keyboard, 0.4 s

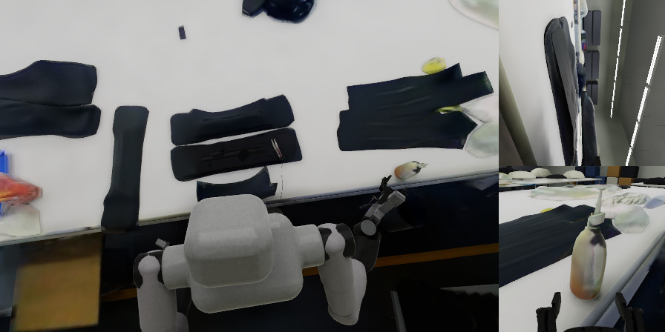R 608 1124 235, 66 17 73, 74 0 -67, 70. L -183 1103 115, 25 -1 97, -1 -100 -1, 8. Camera 1182, -1 96 27, 100 1 0

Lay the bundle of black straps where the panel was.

R> f1 L> d1 f6 k1 x8
